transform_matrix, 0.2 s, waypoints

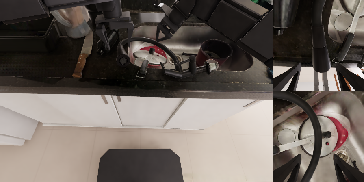R 685 -85 216, 23 36 -90, 84 -55 0, 60. L 574 86 258, -25 -8 -96, 10 -99 6, 69. Base. Camera 218 27 546, 50 -1 -86, -1 -100 0
right matrix: 0.495 0.837 0.233 0.685 0.757 -0.547 0.357 -0.085 0.427 0.000 -0.904 0.216; gripper: 0.060
left matrix: 0.963 0.100 -0.250 0.574 0.082 -0.993 -0.079 0.086 -0.256 0.056 -0.965 0.258; gripper: 0.069
base: 0.000 0.000 0.000

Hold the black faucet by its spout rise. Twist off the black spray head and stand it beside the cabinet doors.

right matrix: 0.502 0.833 0.232 0.688 0.752 -0.553 0.359 -0.084 0.428 -0.006 -0.904 0.214
left matrix: 0.957 0.128 -0.259 0.582 0.114 -0.991 -0.070 0.085 -0.265 0.037 -0.963 0.259; gripper: 0.068
